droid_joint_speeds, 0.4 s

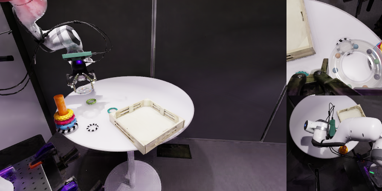R joints 30 30 11 -101 -25 92 -17, 441 238 174, -21 -64 -74, -93 35 -5, 84. Camera 180 -485 528, 61 63 -48, 72 -69 0

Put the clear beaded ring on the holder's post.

[0.03, -0.41, 0.07, -0.38, 0.13, -0.04, 0.05, 0.51]
